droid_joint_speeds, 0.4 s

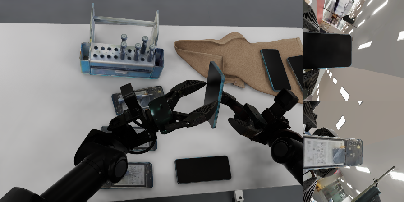R joints -25 -28 39 -55 -74 -5 87, 435 -90 195, 14 87 47, 88 11 -46, 94. L joints -31 30 -64 -79 77 -22 -45, 455 -70 236, 31 -88 37, -88 -11 46, 74. Camera 152 207 889, 38 -16 -91, -6 -99 15

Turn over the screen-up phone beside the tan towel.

[0.01, 0.03, 0.01, -0.02, 0.02, -0.02, -0.04, 0.04, 0.00, 0.00, 0.00, 0.00, 0.00, 0.00, 0.00, 0.41]
